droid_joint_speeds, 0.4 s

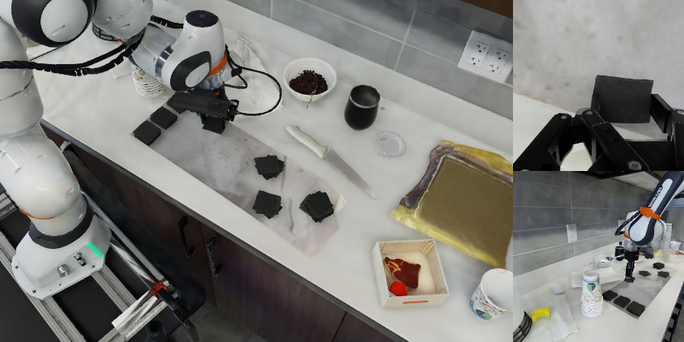R joints -3 9 6 -147 -3 156 -25, 449 26 47, 1 0 -100, -50 87 -1, 52. Camera -50 -661 1043, 39 41 -82, 72 -69 0

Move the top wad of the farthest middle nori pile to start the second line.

[0.22, 0.20, -0.03, 0.10, -0.05, 0.07, 0.73, 0.87]
